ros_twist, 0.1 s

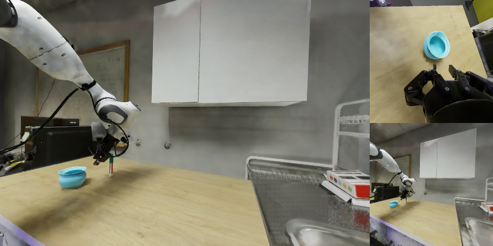R 490 116 114, -14 57 -81, 46 76 46, 43. Camera 26 -526 325, 94 34 -1, 34 -94 3

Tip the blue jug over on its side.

twist: {linear: {x: -0.023, y: 0.016, z: -0.010}, angular: {x: -0.29, y: -0.30, z: 0.62}}
gripper: {position: 0.042}
